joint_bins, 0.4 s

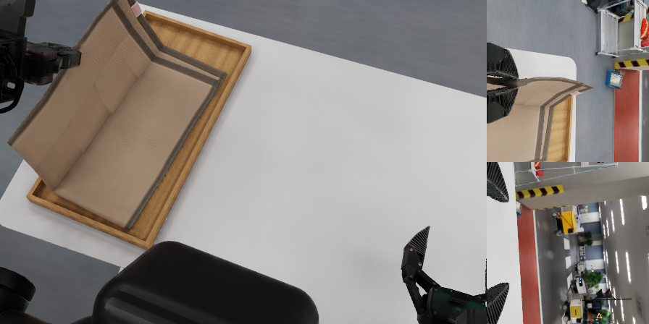R joints 34 -2 -8 -128 -13 2 10, 427 -264 199, 100 7 -4, 7 -99 -10, 94. L joints -7 59 13 -106 75 65 18, 527 463 195, 71 0 -71, 1 -100 1, 9. Camera -5 -60 1087, 43 15 -89, 34 -94 0

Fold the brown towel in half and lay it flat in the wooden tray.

128 128 128 128 128 128 128 255 128 132 128 132 125 126 121 0
